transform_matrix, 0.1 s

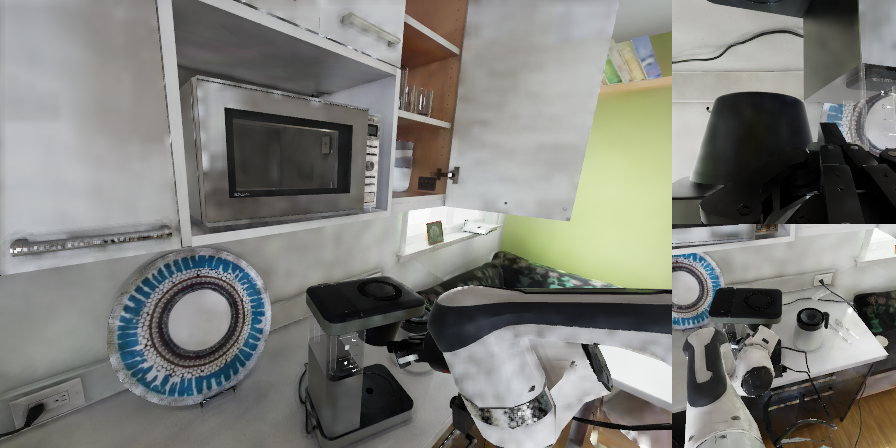R 499 230 265, 86 8 -50, -9 100 0, 1. Camera 137 613 647, 83 -52 -21, -53 -85 3
matrix: -0.502 -0.090 0.860 0.499 -0.048 0.996 0.076 0.230 -0.863 -0.003 -0.504 0.265; gripper: 0.001

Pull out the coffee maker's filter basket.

matrix: -0.502 -0.090 0.860 0.501 -0.046 0.996 0.077 0.230 -0.864 0.000 -0.504 0.265
